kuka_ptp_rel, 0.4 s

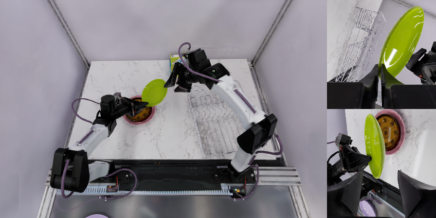R joints 31 100 106 -51 -16 46, 342 -4 282, 42 61 -67, 4 -76 -65, 55. L joints -8 69 32 15 37 -91, 309 126 188, 63 -71 -32, 41 -4 91, 4. Camera -159 11 955, 49 3 -87, 0 -100 -3

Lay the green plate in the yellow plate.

R: PTP_REL {A1 -6.38, A2 -5.80, A3 -2.23, A4 -5.56, A5 -4.48, A6 -5.14}
R: GRIP(84.0)
L: PTP_REL {A1 7.77, A2 1.13, A3 6.68, A4 -17.57, A5 1.68, A6 16.04}
L: GRIP(0.0)
